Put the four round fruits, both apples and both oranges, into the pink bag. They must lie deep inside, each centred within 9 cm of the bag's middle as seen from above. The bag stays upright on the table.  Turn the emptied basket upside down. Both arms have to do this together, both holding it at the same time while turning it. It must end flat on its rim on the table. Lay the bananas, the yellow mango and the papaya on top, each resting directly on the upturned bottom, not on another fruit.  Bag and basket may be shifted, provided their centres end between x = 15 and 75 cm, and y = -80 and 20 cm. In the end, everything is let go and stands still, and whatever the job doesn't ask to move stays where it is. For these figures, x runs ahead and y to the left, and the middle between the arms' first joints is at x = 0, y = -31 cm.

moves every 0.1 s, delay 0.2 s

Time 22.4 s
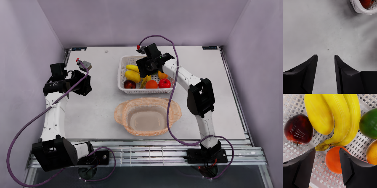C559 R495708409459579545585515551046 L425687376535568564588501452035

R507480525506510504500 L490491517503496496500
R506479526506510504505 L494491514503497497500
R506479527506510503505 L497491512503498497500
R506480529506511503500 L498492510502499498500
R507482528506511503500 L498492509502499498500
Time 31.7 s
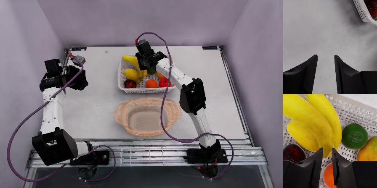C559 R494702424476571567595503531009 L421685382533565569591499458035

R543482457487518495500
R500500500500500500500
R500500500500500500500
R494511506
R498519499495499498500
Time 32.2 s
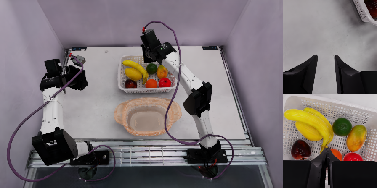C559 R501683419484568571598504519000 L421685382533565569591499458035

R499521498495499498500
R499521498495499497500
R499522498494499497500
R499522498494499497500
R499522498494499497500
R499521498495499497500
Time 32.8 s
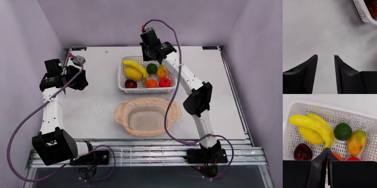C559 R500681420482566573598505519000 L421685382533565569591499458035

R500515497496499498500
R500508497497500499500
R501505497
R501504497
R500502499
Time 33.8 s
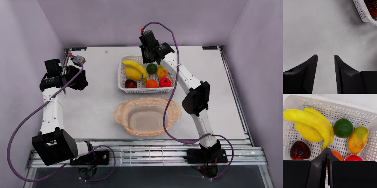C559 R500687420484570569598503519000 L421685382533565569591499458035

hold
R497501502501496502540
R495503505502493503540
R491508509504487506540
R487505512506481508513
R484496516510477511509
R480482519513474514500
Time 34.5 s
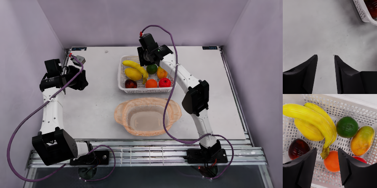C559 R498695419479573565597505525044 L421685382533565569591499458035

R476477520515472516500
R474477518516471516500
R474482517515470515500
R474490515514469514500
R473496515513469514500
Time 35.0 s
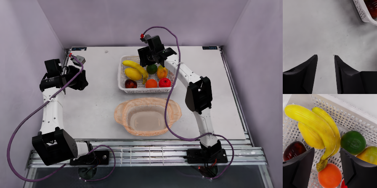C559 R496699426455566560586515548049 L421685382533565569591499458035

R474505514511470512500
R478502510509476510500
R480493509510478510500
R483486508511481510500
R482483509512481510500
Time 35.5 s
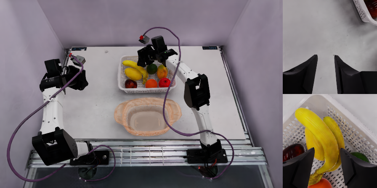C559 R491705431432556547567521571049 L421685382533565569591499458035

R485488507510483508500
R487492506508485507500
R489494504507486506500
R490495503507486506500
R491495502506487505500
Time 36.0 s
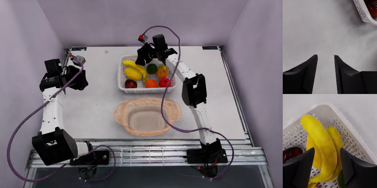C559 R487705434421547539553521582049 L421685382533565569591499458035

R494495499504490504500
R496495497503492503500
R498495495502494502500
R498494496502495501500
R498494497502496501500
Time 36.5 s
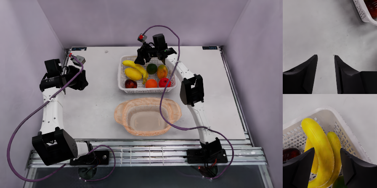C559 R485705436416542533544520587049 L421685382533565569591499458035

R498494497502497501500
R499496498502497501500
R499498498
R500498499
hold
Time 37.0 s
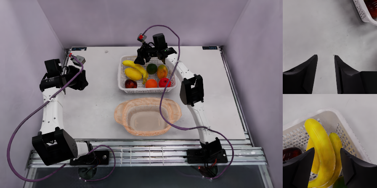C559 R484704435414541531541519589049 L421685382533565569591499458035

hold
hold
R499501497503498500500
R497505494505496500500
R497507491509493500500
R496496492514491502500
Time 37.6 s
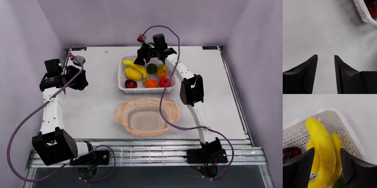C559 R484707434414542529540519590049 L421685382533565569591499458035

R494483495519490503500
R492476499521490505500
R492481502518492505500
R492490501514494504500
R493496501510496503500
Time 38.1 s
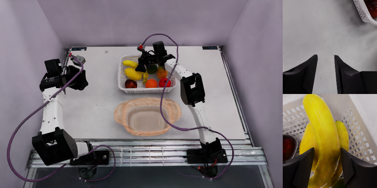C559 R484717431412541524532513594049 L421685382533565569591499458035

R495503500507498502500
R496506500504499500500
R496509500
R496509500
R495509501
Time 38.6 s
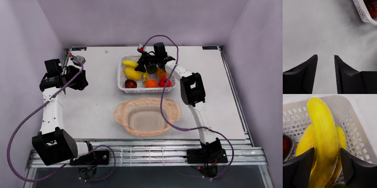C559 R483717432409535524527504596049 L421685382533565569591499458035

R495511501
R495513500
R495512500500501499460
R495512500500501499460
R495513500499501498461
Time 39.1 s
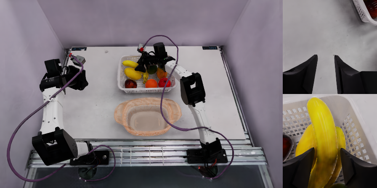C559 R483717432409535524526503596044 L421685382533565569591499458035

R495513500499501498465
R495513500499501498465
R496511500499501499465
R493500505
R490490509
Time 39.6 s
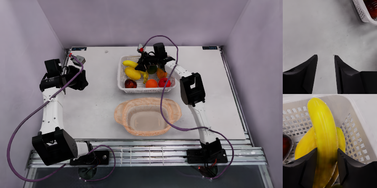C559 R483717432409535524526503596035 L421685382533565569591499458035

R492483508
R497476503498501498490
R503474497498501498490
R506471496
R506477495
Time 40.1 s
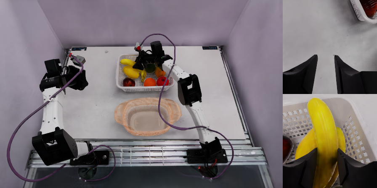C559 R480716435410535524527502596035 L421685382533565569591499458035

R505476496
R504474498
R504473498
R504473498
R503473498
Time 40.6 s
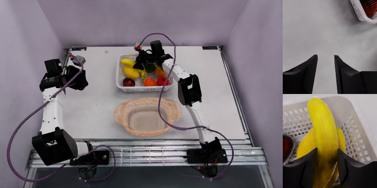C559 R480716434411538524527504596035 L421685382533565569591499458035

R503474498
R502477500502500502490
R501485501
R501496502
R501503502
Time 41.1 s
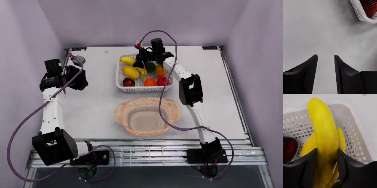C559 R481710433410537524527503596035 L421685382533565569591499458035

R501504501
R500504501
R499505500
R499506500
R499506500
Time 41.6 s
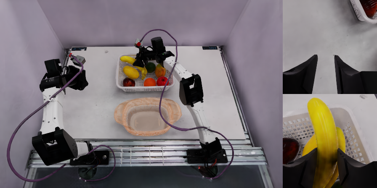C559 R481708433410537524527502596035 L421685382533565569591499458035

R500506501
R500505501
R499505501
R499505501
R499505501
R500506501
R500506501
R500503501
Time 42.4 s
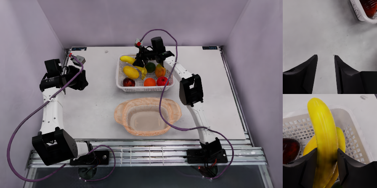C559 R480708433410536524527503596035 L421685382533565569591499458035

hold
hold
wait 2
R498490504502500502490
R496482507504500503490
R502463502503502502490
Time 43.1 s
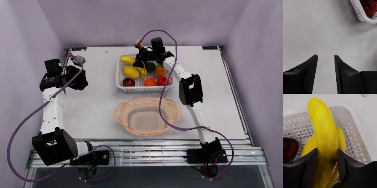C559 R480709433410537524527503596035 L421685382533565569591499458035

R509450495501503500490
R527447480497510496490
R542437468496517494490
R539440472499515495490
R537442477503515496490
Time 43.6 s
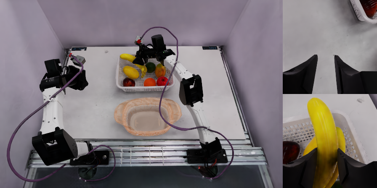C559 R482703433411537526530504595035 L421685382533565569591499458035

R535464482502515495490
R541495476495517492490
R535501480495515493490
R536492479497515494490
R538484477499515494490
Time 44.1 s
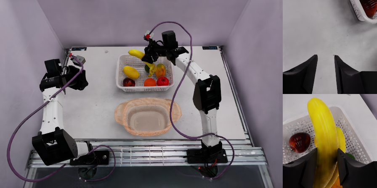C559 R496688423418542540545503589035 L421685382533565569591499458035

R544484473499517494490
R536484478500514495490
R537488478500515495490
R539494477499515494490
R545502472497517493490
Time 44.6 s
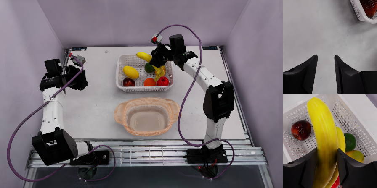C559 R507684415427547550557502582035 L421685382533565569591499458035

R536498478498514494490
R537495477499515494490
R540497475498515493490
R546504469496517492490
R538502474497514494490
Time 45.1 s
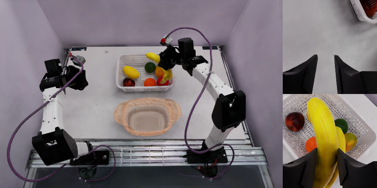C559 R520682409438550560569500572035 L421685382533565569591499458035

R538502473497514494490
R541504473496515493490
R547508468495517492490
R538507472495514493490
R539506471496515493490
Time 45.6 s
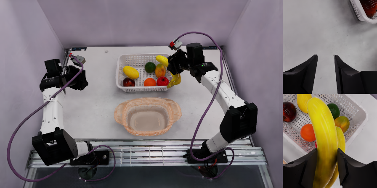C559 R532681401450554567579497561035 L421685382533565569591499458035

R541507471495515493490
R546511466494517492490
R539509471495514493490
R540508471495515493490
R541510470494515493490
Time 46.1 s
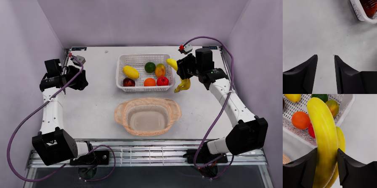C559 R544679392463557573587494549035 L421685382533565569591499458035

R546513466493517492490
R538513470494514493490
R539511469494514493490
R541512468494515493490
R546514464493516493490
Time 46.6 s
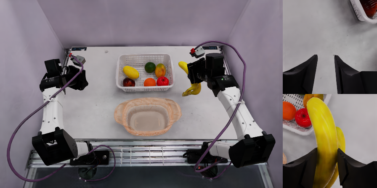C559 R557677385477559577593491535035 L421685382533565569591499458035

R537513469493514493490
R538513469493514493490
R539514468493514492490
R544514464492516492490
R538513468493513493490
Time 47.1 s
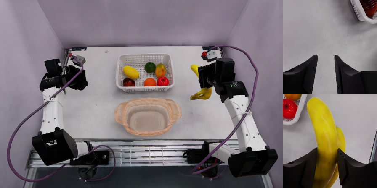C559 R569677377491561578597487521035 L421685382533565569591499458035

R537514468493513492490
R538518467492513492490
R543520463491514491490
R535518468492511492490
R534521468492511492490
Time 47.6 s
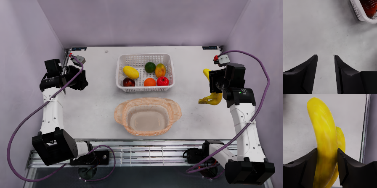C559 R582677369506563577599484505035 L421685382533565569591499458035

R534526468492511492490
R539530465491513492490
R532525470492511493490
R527529474493510492490
R524536476493510492490
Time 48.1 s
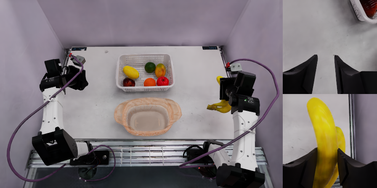C559 R596681359523565573597479488035 L421685382533565569591499458035

R528545474493513492490
R524531481495511492490
R520531488497512491490
R515534494498512490490
R512540494497513491490
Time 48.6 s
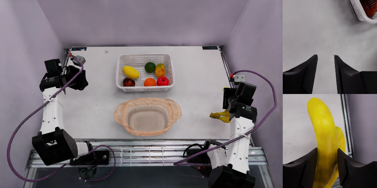C559 R604693352534568565594475477035 L421685382533565569591499458035

R510544493497516492490
R512541495499518491490
R511533496500516492490
R511533496500513493490
R511529497501511494490
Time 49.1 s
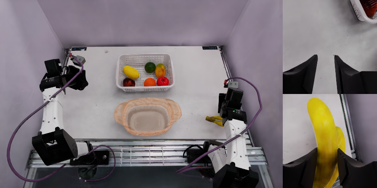C559 R605708351544568558590468469035 L421685382533565569591499458035

R509527496501508494490
R507525495500506495490
R507519496501505495490
R506519496501504495490
R505517495499503496490
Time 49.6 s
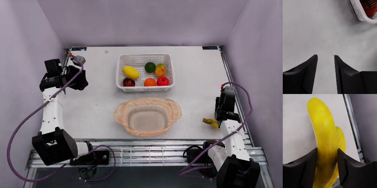C559 R606718351550568554586466463035 L421685382533565569591499458035

R505515494499503496490
R505513494499503496490
R504515493498503496490
R504517491497503497490
R504516491497503497490
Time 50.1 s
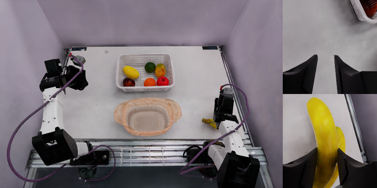C559 R606722352551566556586466462035 L421685382533565569591499458035

R504515491498503496490
R504512491498503496490
R504510491498503496490
R504508491498503497520
R504508491497503497520
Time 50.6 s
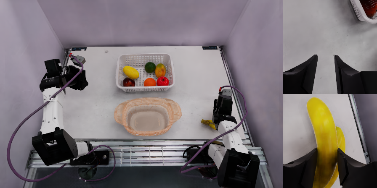C559 R606725352551566555586466462035 L421685382533565569591499458035

R504508490497503497519
R504509489496503497500
R503508489496503497500
R502505493497502498500
R501502496
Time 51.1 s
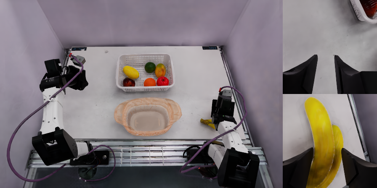C559 R607726351552566555585465461054 L421685382533565569591499458035

R501501497
R500502498
R499502498
R499502498
hold
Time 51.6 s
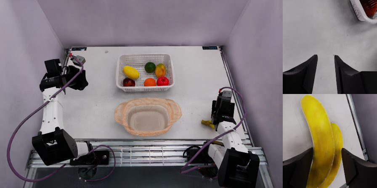C559 R608727350554565553584463460054 L421685382533565569591499458035

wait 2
R496490503
R493479506
R487458511
R484438517502499500500
R475431522503494501500
R468437521500490502500
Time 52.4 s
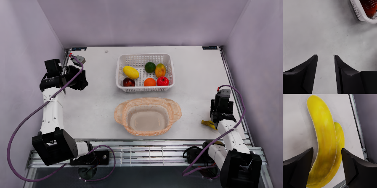C559 R604722352553567553585463463054 L421685382533565569591499458035

R465456519497489503506
R465471519495489503506
R467481519495490503505
R476487513497493502500
R475484518500493503500
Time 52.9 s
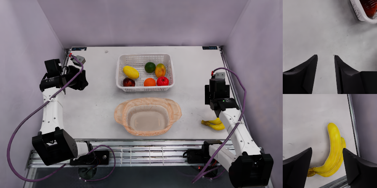C559 R591702363542567561590465475059 L421685382533565569591499458035

R472484523501493503500
R466484531501491503500
R472486526502492503500
R472487526502492504505
R470486529503491505505
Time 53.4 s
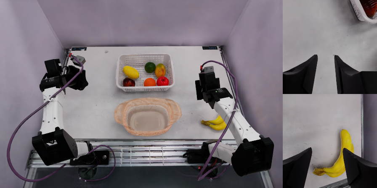C559 R580700370534570562593466487059 L421685382533565569591499458035

R461485536503489505500
R466488531503490505500
R466487531504490506500
R465486533504490506500
R459484539505488506500
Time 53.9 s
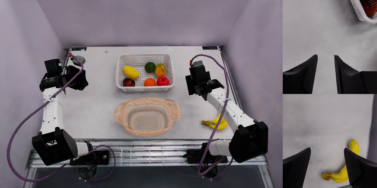C559 R571700378527573563594467498064 L421685382533565569591499458035

R464485534505489506500
R464486533505488506506
R463485534504487506506
R457483540504485506505
R463485534504487505500
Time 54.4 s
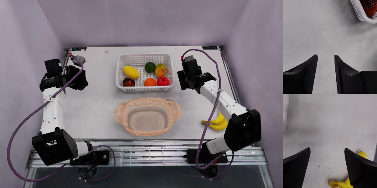C559 R560700387518574565595471507067 L421685382533565569591499458035

R464486533504487505500
R463486533504487505500
R457484538504485505500
R463486532504487505500
R463486530504486505505
